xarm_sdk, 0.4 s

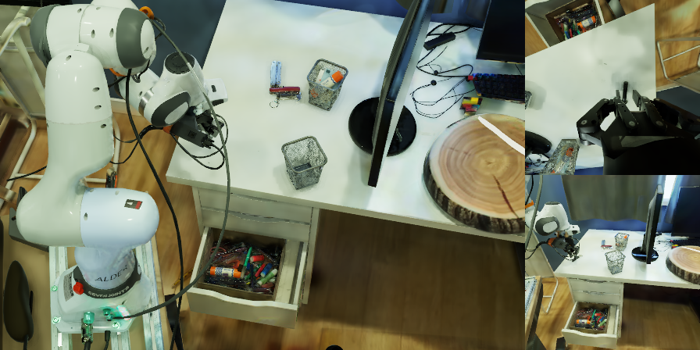R 264 456 39, 13 14 -98, -75 66 -1, 34. Camera 183 -659 1476, 12 55 -83, 98 -21 0
arm.set_servo_cartesian([263.9, 455.7, 38.9, -179.7, 10.8, -131.0])
arm.set_gripper_position(331)

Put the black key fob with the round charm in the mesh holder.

arm.set_servo_cartesian([264.1, 456.6, 38.4, -179.7, 10.8, -131.0])
arm.set_gripper_position(336)
